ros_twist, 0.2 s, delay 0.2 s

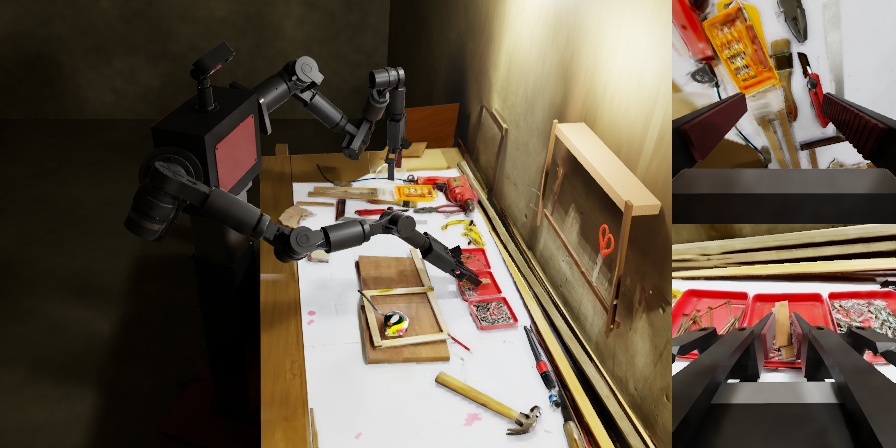R 738 83 36, 68 35 -65, 45 -89 0, 19. L 376 464 120, 2 -2 -100, 1 -100 2, 86. Camera 862 -1473 1265, -28 78 -56, 94 34 0

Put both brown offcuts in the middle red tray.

right_twist: {linear: {x: 0.001, y: 0.003, z: -0.002}, angular: {x: 0.00, y: 0.00, z: 0.00}}
right_gripper: {position: 0.014}
left_twist: {linear: {x: 0.000, y: 0.000, z: 0.000}, angular: {x: 0.00, y: 0.00, z: 0.00}}
left_gripper: {position: 0.086}
